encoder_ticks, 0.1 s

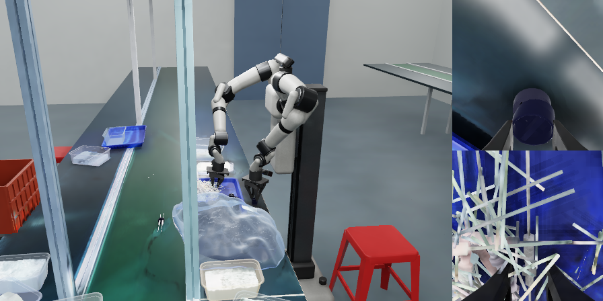R joints -69 -4 -101 -82 -116 -57 -5, 322 84 20, 15 0 -99, -99 0 -15, 19. L joints -61 88 -112 -131 -48 9 -41, 158 241 36, 2 1 -100, -71 71 -1, 24. Camera 449 1797 833, -10 -93 -34, -99 10 0
1267,2003,899,1114,726,1394,1994,19,1357,3051,777,559,1497,2151,1579,24

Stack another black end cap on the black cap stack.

1266,1992,892,1126,731,1395,2003,14,1358,3046,779,562,1499,2149,1575,40
